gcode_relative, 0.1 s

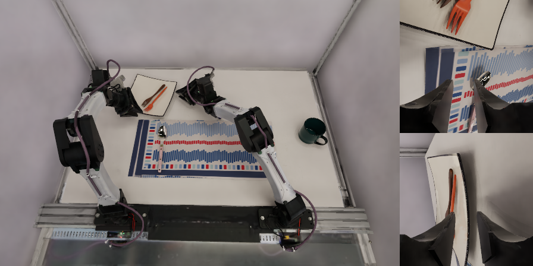R 560 116 41, 69 61 -40, -12 -44 -89, 28. L 415 288 94, 43 -42 -80, 14 -84 52, 25. Camera -168 5 942, 49 1 -87, 2 -100 0

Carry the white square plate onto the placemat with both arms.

T1 G91 G1 X0.0 Y0.0 Z0.0 A0.0 B0.0 C0.0 S27.7
T2 G91 G1 X10.4 Y6.8 Z-0.1 A-2.3 B-0.4 C0.6 S25.1
